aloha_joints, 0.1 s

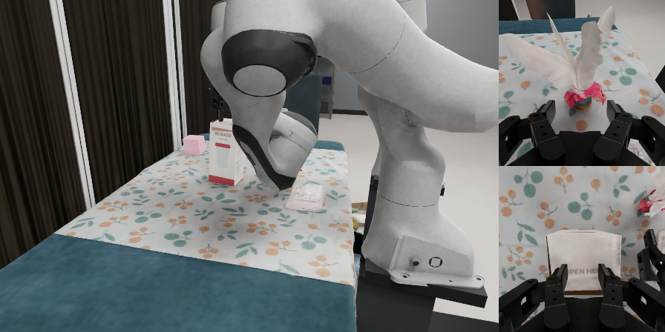R joints -40 15 64 -123 -18 129 79, 514 -44 216, 1 0 -100, -100 -1 -1, 39. L joints 54 61 -61 -158 29 190 24, 338 -78 97, 1 -82 -57, -100 -2 0, 65. Camera 70 931 437, 33 -88 -34, -93 -36 0
[0.941, 1.069, -1.058, -2.753, 0.513, 3.323, 0.422, 0.77, -0.702, 0.259, 1.117, -2.150, -0.308, 2.248, 1.375, 0.46]

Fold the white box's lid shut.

[0.941, 1.069, -1.058, -2.753, 0.513, 3.323, 0.422, 0.77, -0.791, 0.170, 1.192, -2.131, -0.194, 2.187, 1.288, 0.46]
